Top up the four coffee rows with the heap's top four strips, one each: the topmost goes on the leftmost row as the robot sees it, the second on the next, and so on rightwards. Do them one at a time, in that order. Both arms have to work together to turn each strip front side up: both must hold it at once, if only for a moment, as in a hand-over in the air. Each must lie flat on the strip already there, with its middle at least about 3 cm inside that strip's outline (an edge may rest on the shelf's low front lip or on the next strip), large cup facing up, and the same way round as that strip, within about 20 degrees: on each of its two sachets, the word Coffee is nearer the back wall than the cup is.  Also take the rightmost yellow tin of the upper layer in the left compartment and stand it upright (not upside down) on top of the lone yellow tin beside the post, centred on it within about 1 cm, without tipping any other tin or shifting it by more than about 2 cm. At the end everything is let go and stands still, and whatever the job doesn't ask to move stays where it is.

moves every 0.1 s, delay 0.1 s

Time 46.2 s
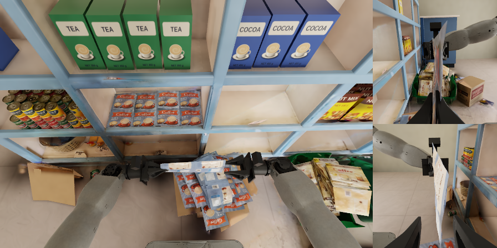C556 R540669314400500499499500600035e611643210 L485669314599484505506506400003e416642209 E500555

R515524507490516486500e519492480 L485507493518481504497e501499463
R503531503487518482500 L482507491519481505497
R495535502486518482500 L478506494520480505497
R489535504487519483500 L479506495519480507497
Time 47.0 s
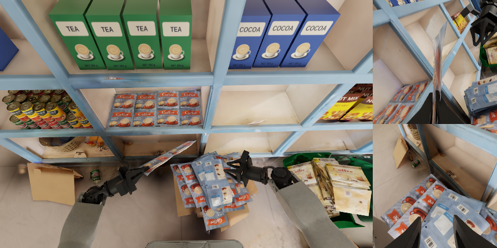C556 R545693323424551539554517583035e611642199 L465671315585490552547558434003e427643184 E500555

R486531508487520484500 L462508496521477518497e474483472
R485531509487520484496 L443507500521474523497e488488471
R484530510487520484500 L437507501520472526497e503492470
R485525513489518486500 L435509501518471529497e510495472
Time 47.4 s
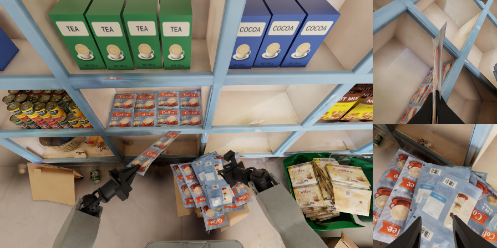C556 R542707326454576546580512559033e596647198 L454673317572493569549576457003e425640178 E500555

R486524511490517487500 L435510502516470529497e512496475
R488521508491514489500 L442511507514471528497e514500484
R487519506492512491500 L449512512512473527497
R491510505496507496500 L465515528505478522497
